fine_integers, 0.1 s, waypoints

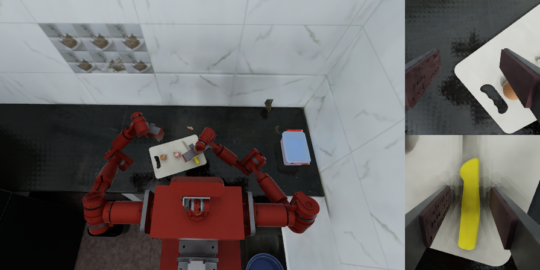R 371 47 23, 22 16 -96, 57 -82 0, 38. L 444 278 100, 14 -3 -99, -30 -95 -1, 59. Camera -106 -22 1208, 46 1 -89, 2 -100 -1
37121,4688,2258,-28918,-8974,-4036,3750,44353,27794,9954,30901,-4704,2205,5850

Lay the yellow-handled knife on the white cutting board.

36157,2670,7258,-28883,-9032,-4165,3794,44343,27611,9850,30930,-4697,2192,5720
